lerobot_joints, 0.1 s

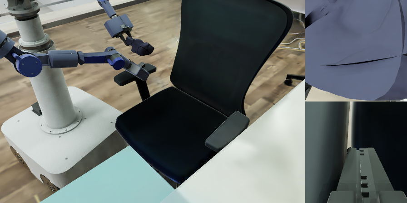R joints -21 117 16 -42 27 33 -17, 243 305 648, 11 66 -74, 99 -15 1, 0. L joints 63 23 11 -121 76 81 -123, 43 423 741, 70 -5 -71, -7 -100 0, 42. Camera 906 -510 1353, -46 62 -64, 80 60 0
{"right_j1.pos": -20.9, "right_j2.pos": 117.5, "right_j3.pos": 15.8, "right_j4.pos": -41.5, "right_j5.pos": 27.3, "right_j6.pos": 33.3, "right_j7.pos": -17.3, "right_grip.pos": 0, "left_j1.pos": 62.9, "left_j2.pos": 23.1, "left_j3.pos": 11.0, "left_j4.pos": -120.9, "left_j5.pos": 76.1, "left_j6.pos": 81.5, "left_j7.pos": -123.5, "left_grip.pos": 51}

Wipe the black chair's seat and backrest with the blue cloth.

{"right_j1.pos": -20.8, "right_j2.pos": 117.8, "right_j3.pos": 15.8, "right_j4.pos": -41.1, "right_j5.pos": 28.3, "right_j6.pos": 33.8, "right_j7.pos": -18.3, "right_grip.pos": 0, "left_j1.pos": 62.6, "left_j2.pos": 23.2, "left_j3.pos": 10.9, "left_j4.pos": -120.7, "left_j5.pos": 75.9, "left_j6.pos": 81.3, "left_j7.pos": -123.2, "left_grip.pos": 36}
